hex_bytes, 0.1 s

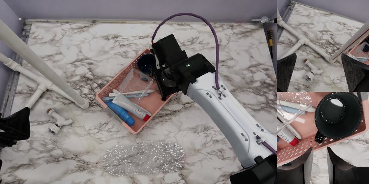R 96 626 239, -12 93 34, 93 -2 38, 26. L -332 482 115, -4 19 98, 96 -27 9, 86. Camera 756, 0 94 34, 100 0 0

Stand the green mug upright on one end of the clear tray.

8118028118138017D9B497FE8047FF800800800000
